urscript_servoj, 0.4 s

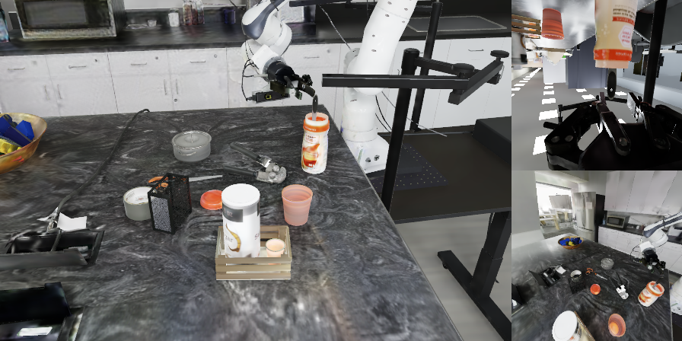R joints -10 -20 -13 -157 52 72 -147, 239 145 217, -31 94 -13, -95 -32 -3, 40. Camera 606 1318 685, -16 -85 -51, -98 19 -1
servoj([-0.1730, -0.3527, -0.2229, -2.7327, 0.8992, 1.2634, -2.5719])
rq_move(141)

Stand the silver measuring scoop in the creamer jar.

servoj([-0.1850, -0.3330, -0.2385, -2.6986, 0.8788, 1.2323, -2.5453])
rq_move(142)
